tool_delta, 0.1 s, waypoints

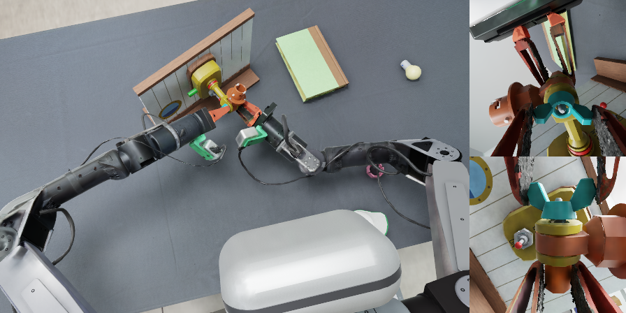R 13 855 372, -76 -9 64, 33 -90 27, 17. L -35 826 341, 70 42 58, -56 83 6, 43. Camera 1029, 0 96 27, 100 0 0

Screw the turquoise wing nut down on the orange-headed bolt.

R501500500500500500483 L503497503501501538479
